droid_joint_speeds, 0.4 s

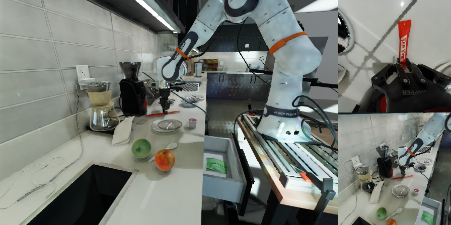R joints -13 33 0 -114 1 146 -51, 591 -136 15, -1 0 -100, -60 80 0, 26. Camera 358 720 340, 22 -91 -35, -97 -23 0

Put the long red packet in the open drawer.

[-0.02, 0.00, 0.02, 0.00, 0.00, 0.00, -0.01, 1.00]
